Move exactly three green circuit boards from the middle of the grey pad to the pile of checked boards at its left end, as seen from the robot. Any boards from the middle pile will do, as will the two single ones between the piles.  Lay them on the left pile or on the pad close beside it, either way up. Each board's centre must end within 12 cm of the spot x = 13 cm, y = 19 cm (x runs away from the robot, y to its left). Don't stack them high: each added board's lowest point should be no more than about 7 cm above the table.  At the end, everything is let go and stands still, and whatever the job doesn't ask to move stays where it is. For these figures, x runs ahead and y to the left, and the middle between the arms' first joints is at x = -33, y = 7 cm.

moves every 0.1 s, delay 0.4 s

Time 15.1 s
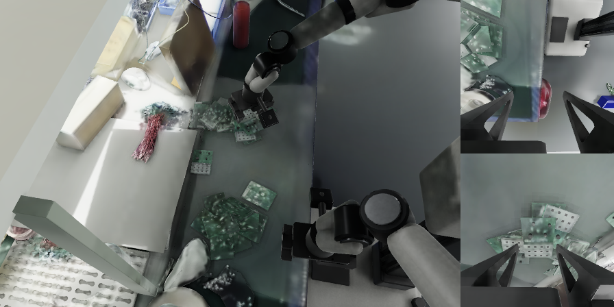C560 R513702402493600499412494454069e593606419 L542677294503600498599497486089e584588233

hold
hold
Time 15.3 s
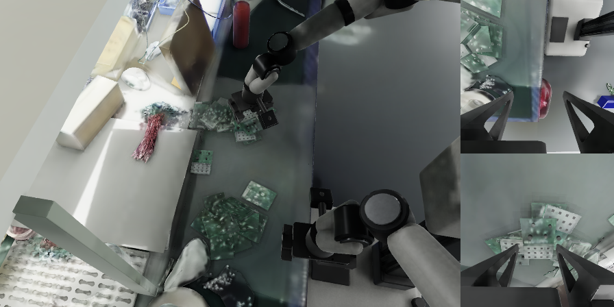C560 R513702402493600499412494454069e593606419 L542677294503600498599497486089e584588233

R499500499501500501470
R499500499501500500470
R499500500500501500481
R499500499500500500487
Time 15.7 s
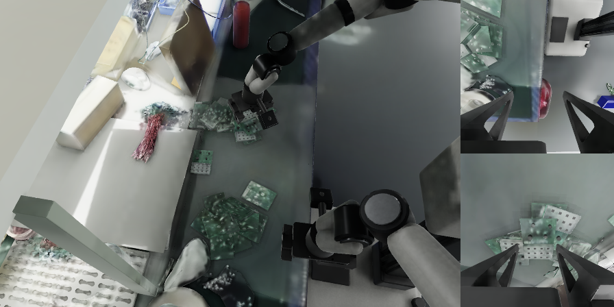C560 R513702402493600500412494453069e593606419 L542677294503600498599497486089e584588233

R500500500500500500487
R500500500500500500487
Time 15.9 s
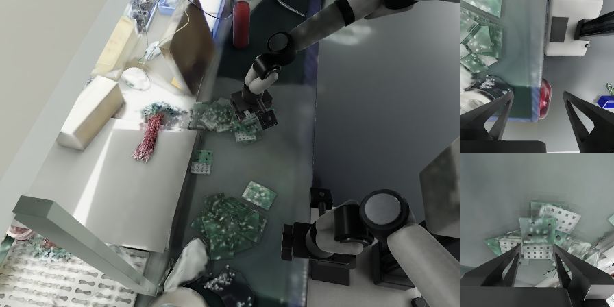C560 R513702402493600500412493453056e593606419 L542677294503600498599497486089e584588233

R501478494
R501455488
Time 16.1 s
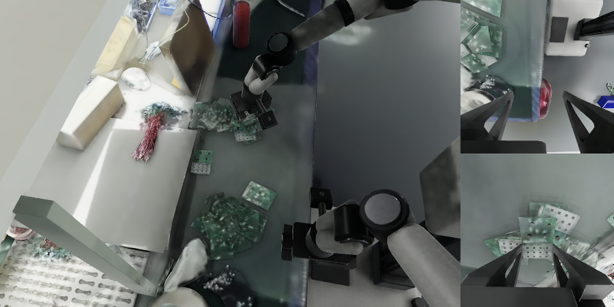C560 R513702401492600500412493453053e592606419 L542677294503600498599497486089e584588233

R499460477500495500490
R498479473501490500490
R504498476501491498490
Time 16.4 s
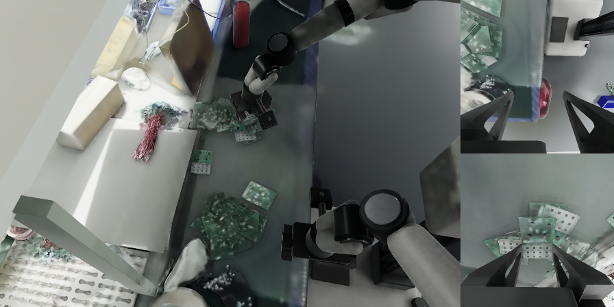C560 R513702401493600500412494454053e593605419 L542677294503600498599497486089e584588233

R506503468500490498490
R503501466500490499490
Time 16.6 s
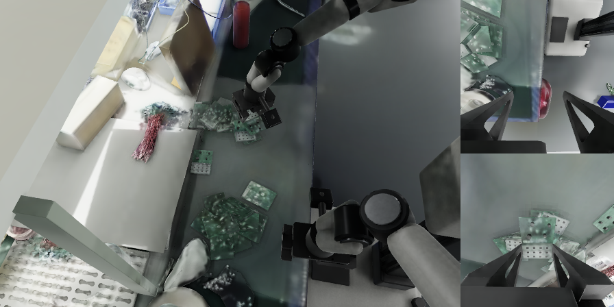C560 R513693397493600499413494452053e594602420 L542677294503600498599497486089e584588233

R504501460500489498490
R503499469500491499490
